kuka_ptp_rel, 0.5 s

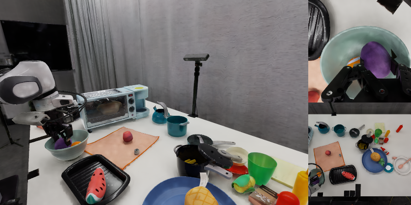R joints 34 0 -5 -155 -1 161 -4, 375 214 70, 8 5 -100, -56 83 0, 55. Camera 352 -493 408, 57 77 -29, 79 -61 -5

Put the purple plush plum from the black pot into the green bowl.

PTP_REL {A1 -0.07, A2 -0.47, A3 -0.03, A4 0.21, A5 -0.49, A6 -1.29, A7 0.48}
GRIP(65.5)
